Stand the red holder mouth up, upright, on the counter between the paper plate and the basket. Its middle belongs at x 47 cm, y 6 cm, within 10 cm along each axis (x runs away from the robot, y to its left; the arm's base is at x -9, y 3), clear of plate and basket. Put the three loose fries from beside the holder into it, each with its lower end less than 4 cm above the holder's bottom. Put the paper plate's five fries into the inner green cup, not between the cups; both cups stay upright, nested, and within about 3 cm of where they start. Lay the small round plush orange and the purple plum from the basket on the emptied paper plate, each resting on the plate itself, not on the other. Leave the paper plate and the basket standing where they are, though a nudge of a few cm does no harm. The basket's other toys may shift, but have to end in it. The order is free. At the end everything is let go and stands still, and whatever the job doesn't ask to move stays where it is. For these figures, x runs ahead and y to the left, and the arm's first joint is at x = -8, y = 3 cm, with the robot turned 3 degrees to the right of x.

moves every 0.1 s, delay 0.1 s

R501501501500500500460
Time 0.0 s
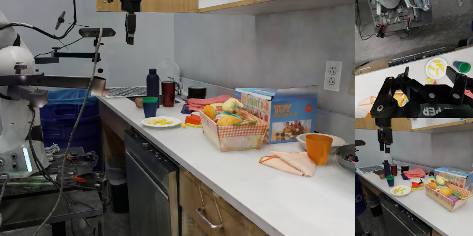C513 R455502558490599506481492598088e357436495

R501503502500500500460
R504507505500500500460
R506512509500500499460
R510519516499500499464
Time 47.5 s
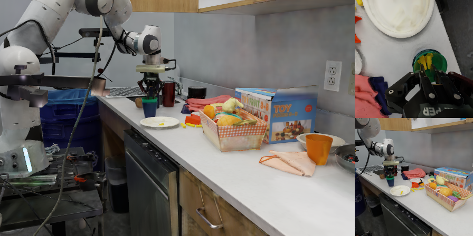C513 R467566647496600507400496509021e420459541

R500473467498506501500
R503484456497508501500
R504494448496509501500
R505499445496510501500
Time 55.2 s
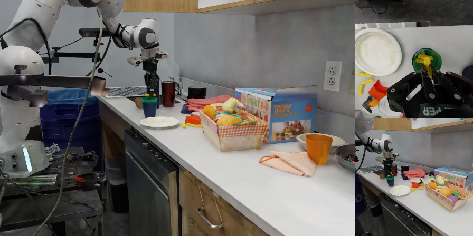C513 R467562645499600506463494593012e413455542

R496497501
R497497498
R497497497
R497496497
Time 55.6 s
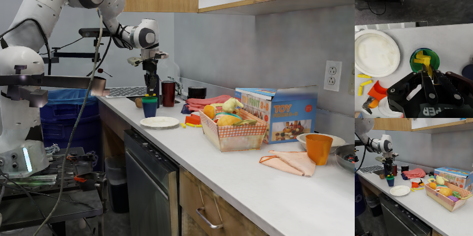C513 R467562646499600506465494593012e414455543

R497496497
R497496498
R497498499
R498499499
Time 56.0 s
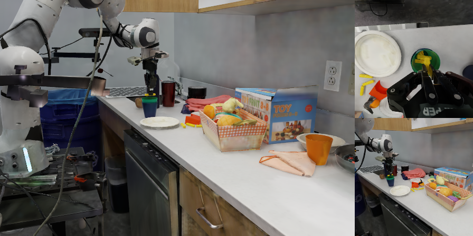C513 R467561646498600505465495593012e414455543

R498499500
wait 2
R499505501
R499511502
R499522502
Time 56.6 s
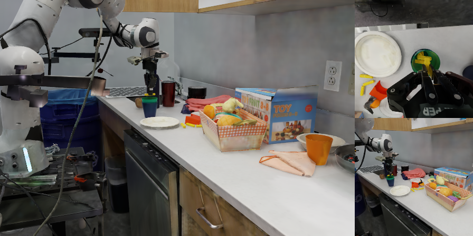C513 R466561646498600504465495593012e414456543

R499531503
R501529503
R502524504
R503515503502500498490
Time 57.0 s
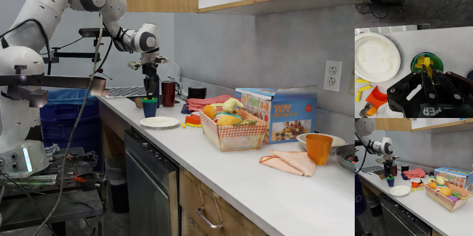C513 R465568646496600503465496593012e415458545

R504507503502500497490
R504502502502500497514
R503501501502500497509
R503501501502500497509
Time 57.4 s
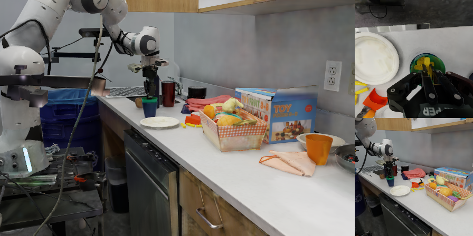C513 R465570646496600503465495593017e416459546

R503502501502500497500
R502496498
R500491495
R500479493499501498500
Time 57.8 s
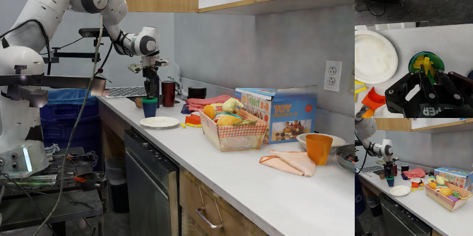C513 R466571647497600505465494593021e415458545

R501469492499502498500
R508470486498507496500
R515475481497512494500
R525485474496516492500
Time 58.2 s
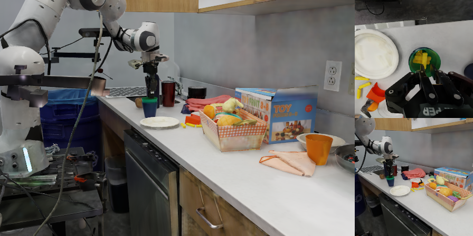C513 R468564647501600507469494595021e414457544

R532492470496518491500
R527497474497515493500
R529498476498514493540
R532498476498514493540
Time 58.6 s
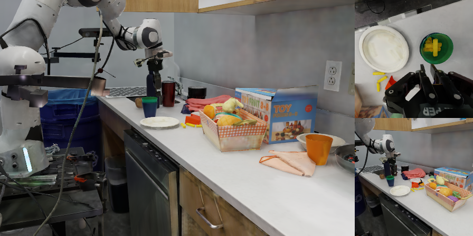C513 R479562640510599502486499599024e413455543

R535498475498515492540
R537500475498515492540
R538503476499515492540
R539506477499515492534
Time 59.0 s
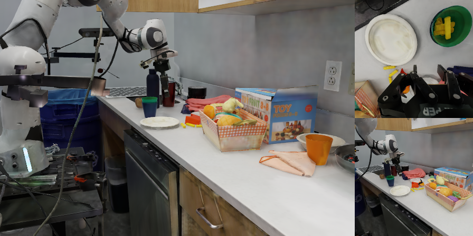C513 R490562634517598499500501600059e414455542

R528507484499510494524
R527515486499510495514
R528522487499511494505
R532526486499512493500
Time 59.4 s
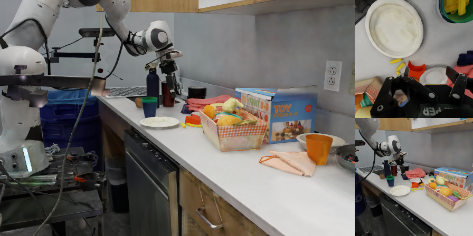C513 R499563627524597495513501599088e415456543

R528524490499510494500
R525523492499510495500
R522520495499509495500
R520517497499509495500
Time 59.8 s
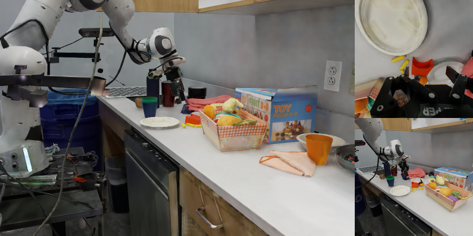C513 R507570623528596491525501597088e417459545

R518515498499508496500
R517513499499506496500
R515511500499505497500
R513509501499504497500
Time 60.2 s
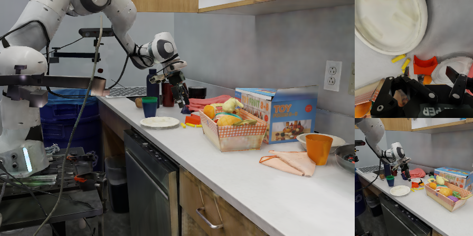C513 R510574621531594488533501595088e418462547

R512507501499504497500
R512507500499504497500
R513506500499505497500
R513506499499504497500
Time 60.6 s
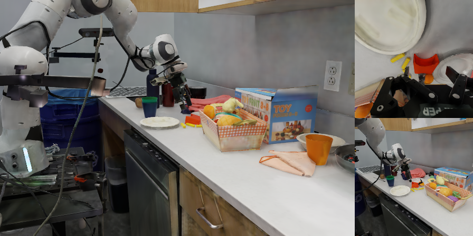C513 R513576620533593486537500593088e419463548

R510505500499503498500
R508505501
R506504502
R505503502
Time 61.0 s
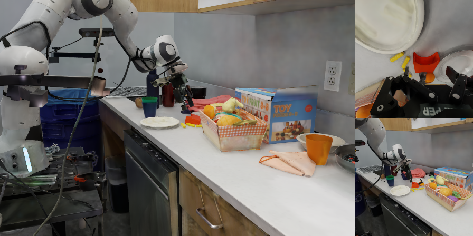C513 R514576619534593485540500592088e419464549

R505503502
R505503502
R504503501
R503503500
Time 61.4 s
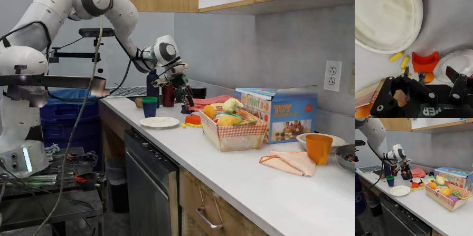C513 R515576620535593485540500592088e419465549

hold
hold
R499499498
R499498499
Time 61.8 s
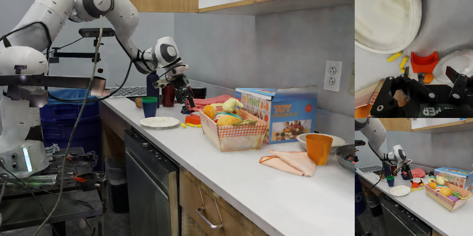C513 R516577620535593485540500592088e420466550

R498498499
R498499499
R498499499
R498499499
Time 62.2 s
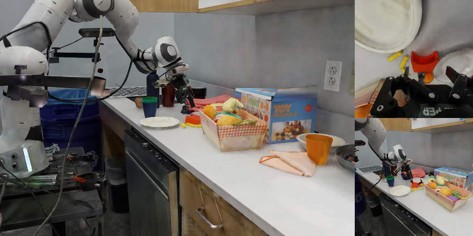C513 R516577620535593485540500592088e420466550

R498499500
R498499500
R498499500
R498499500
R498499500
R498499500
R498499500
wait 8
R500505498
R502508497
R505516496
R509522496501501500500
R513527497
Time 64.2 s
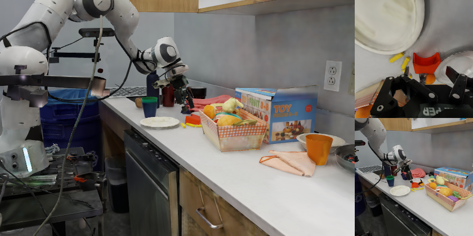C513 R515578619534593484540502592088e420466550

R515529499
R515524503
R513518505
R512511507502499498500
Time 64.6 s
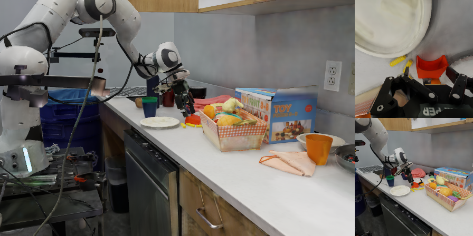C513 R516584617533593483541502591088e421468550

R511511506
R511511506
R511511506
R510511505
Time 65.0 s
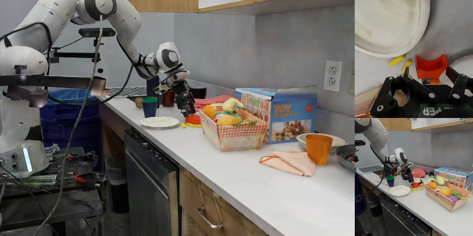C513 R517584617533593484541501591088e422469551

R507510503
R505508501500500499460
R504500502500500499460
R503494502500500499460
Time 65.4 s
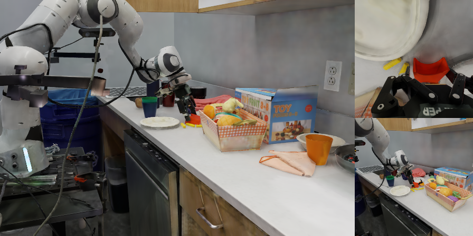C513 R519589618534593484540501592073e423471552

R501491502500501499460
R497490501500501500460
R494490500500501500460
R491481499
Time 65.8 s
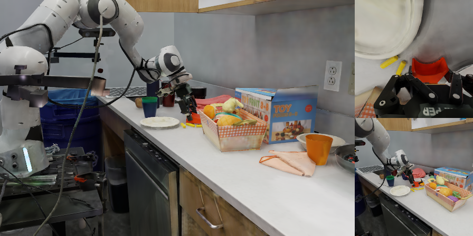C513 R520587619535593485540499592073e423472552

R487472499501502502490
R486460496504504503490
R484453491506507505490
R480457485510510508490
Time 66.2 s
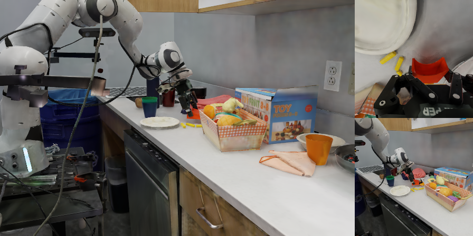C513 R521581621536592487542497591073e422469551

R478464479512511510490
R476478474516513512490
R474489472518514513490
R474495471520514513490
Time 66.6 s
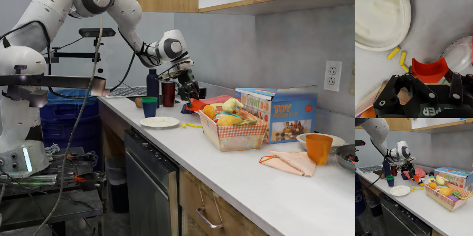C513 R520571616527596497556487582073e422462543

R473497470521514512490
R472497468522514512490
R471495466522514511490
R470494464522514511490
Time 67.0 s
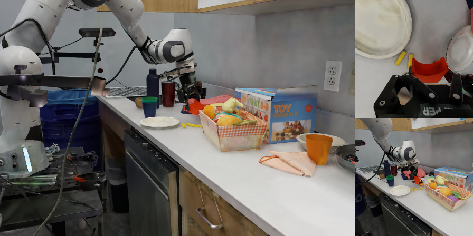C513 R518572609518598511569479570073e422457535

R470493463521514510490
R469492462521514510490
R470492461521514509490
R470493460520514509490
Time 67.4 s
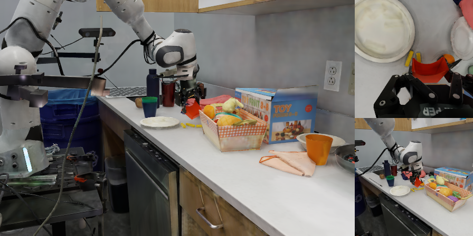C513 R515572598510594533583474549073e422451524

R471493459520514509490
R471493460520514508490
R472493461520515508490
R473494463519515508490
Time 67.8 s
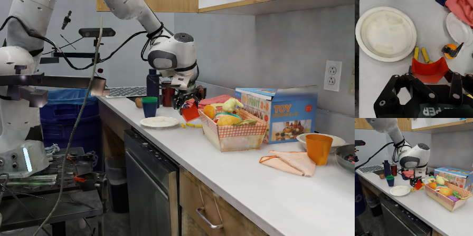C513 R512571588508586550592474531073e421448516

R472494465519514509490
R472493469520514509490
R473492471521514509490
R475491474521514509490
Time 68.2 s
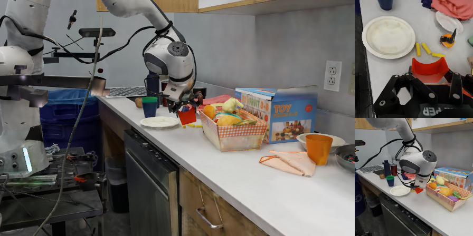C513 R509571576511574566598480506073e419446509

R476491477521514509490
R478492481520514508490
R479493483519513508490
R481500487516511506490
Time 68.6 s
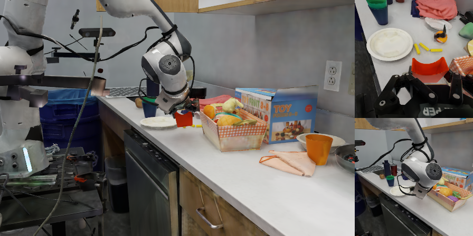C513 R506571569515561578599491487073e419445504

R483506490514509505490
R486509493511507503490
R488512497508504502490
R490512499506503501490
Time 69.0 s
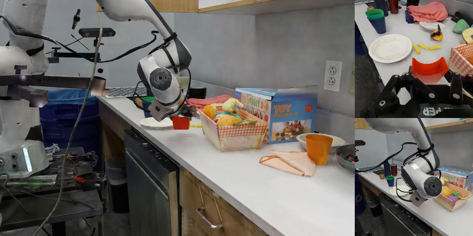C513 R504573566519554582598497479073e420446501

R491510500505502501490
R492508501505502500490
R493507500505501500490
R494505500504501499490
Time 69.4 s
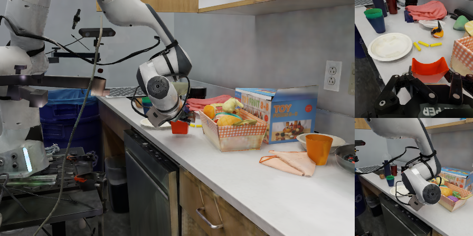C513 R503577565520553583597500477073e423447500

R495504500504501499490
R496503501504501499490
R496500502503501499490
R497499502503501499490
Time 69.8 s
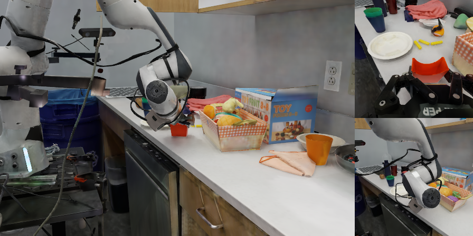C513 R503580565520552583597501476073e424448500

R497498502503501499490
R497498502
R497498502
R497497501
R497498501
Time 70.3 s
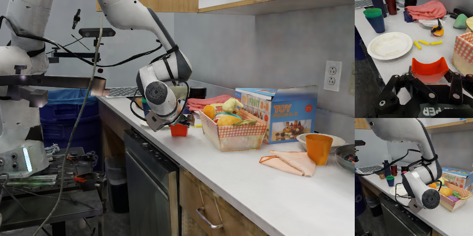C513 R503579565521550584597501476073e424449499

R496499500
R496499499
R496500499
R497499499
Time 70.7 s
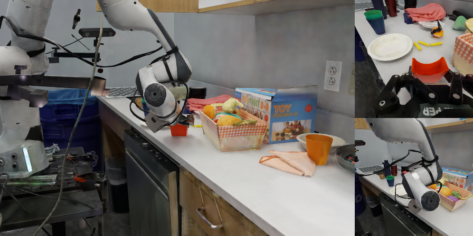C513 R503579565521549585597500475073e425449499

R498499500
hold
hold
R500498500
R500498500
R500498500
R500498500
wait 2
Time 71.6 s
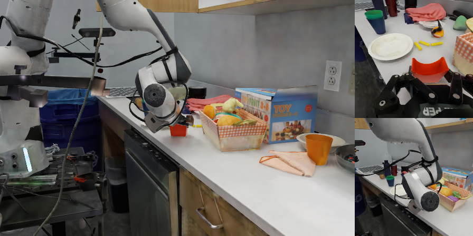C513 R502579565521549585597500475073e425449499

hold
hold
hold
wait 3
R500500500500500500515
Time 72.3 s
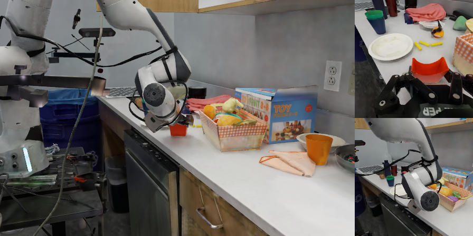C513 R502579565521549584597500475073e424448499

R500500500500500500515
R500500500500500500515
R500500500500500500508
R499496498
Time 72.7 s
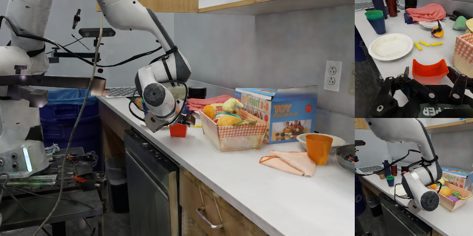C513 R502579565521549584597500475088e424448499

R499491496
R497481491
R496473487
R496466487498497500500
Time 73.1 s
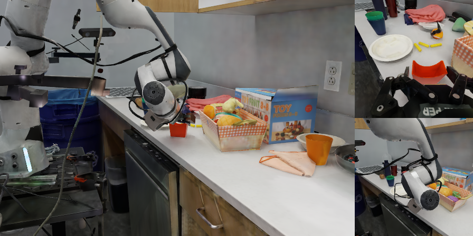C513 R502577564522549584597499475087e422447500

R495463489497495499500
R497470495494493498500
R497480500493491497500
R499491504491487495500
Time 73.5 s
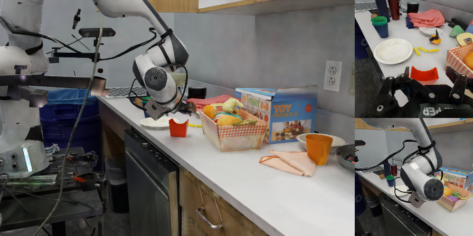C513 R502567562520551584598496480087e415443501

R500499508489484494500
R506503511486482492500
R511504512485481491500
R516505514484481489500
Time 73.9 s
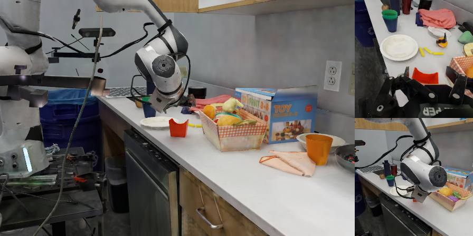C513 R501564565509559580599486500087e412441502

R518506516484480489500
R521507518483480489500
R522509519483480489500
R525510521484480489500
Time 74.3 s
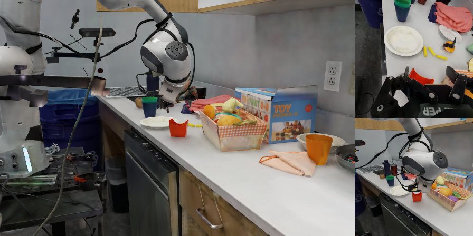C513 R502564568501569572595477521087e412442505

R526510522485480488500
R527511522485481488460
R528511523485481488460
R528510523485481488460
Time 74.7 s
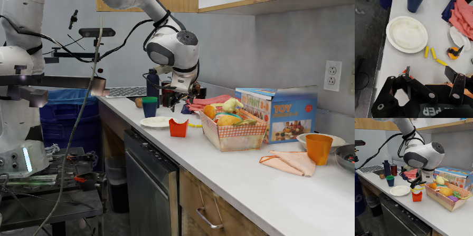C513 R505564575495580560584471545078e415443508

R529510524485480488460
R530510523485480488468
R531510523485480488478
R531510523485481488488
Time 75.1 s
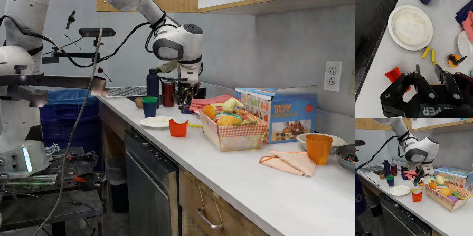C513 R509564582494590544566471569032e418446512

R531510524485481488500
R529510523486480488500
R528509523486480488500
R527509521486480488500
